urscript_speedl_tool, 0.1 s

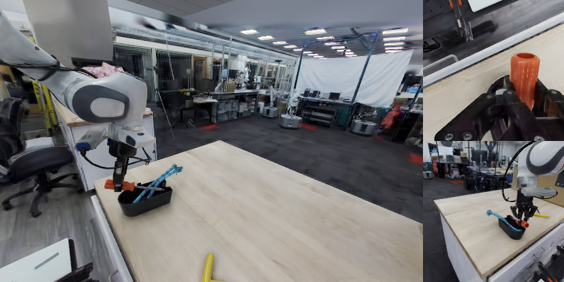R -285 352 443, -22 97 -8, -33 0 94, 27. Camera 463, 2 38 93, 100 -5 0

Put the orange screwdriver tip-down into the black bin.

speedl(in_tool([-0.017, -0.001, 0.051, 0.01, 0.19, 0.01]), a=5)
rq_move(255)
